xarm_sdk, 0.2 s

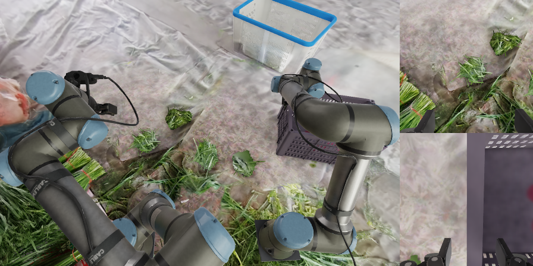R 661 -514 256, 0 0 -100, -26 -97 0, 53. L 376 365 616, 49 2 -87, -1 -100 -2, 88. Camera -144 24 1237, 56 -1 -83, -4 -100 -1
right.set_servo_cartesian([661.4, -514.3, 255.5, 179.8, -0.1, -15.0])
right.set_gripper_position(519)
left.set_servo_cartesian([376.1, 365.1, 615.6, -178.4, -29.0, -1.2])
left.set_gripper_position(850)

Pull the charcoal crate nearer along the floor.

right.set_servo_cartesian([661.4, -514.0, 251.8, 179.7, 0.0, -15.0])
right.set_gripper_position(514)
